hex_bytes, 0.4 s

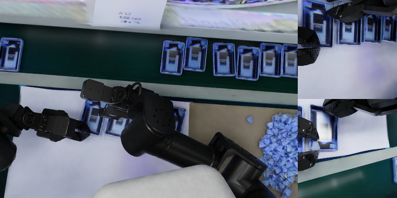R -144 922 145, -49 86 10, 21 0 98, 25. L -193 932 57, 52 85 -11, -21 0 -98, 2. Camera 953, 0 98 17, 100 0 0

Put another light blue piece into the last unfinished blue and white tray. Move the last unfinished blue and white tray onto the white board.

8087F77C5800801802BD7800800800800800800FFF
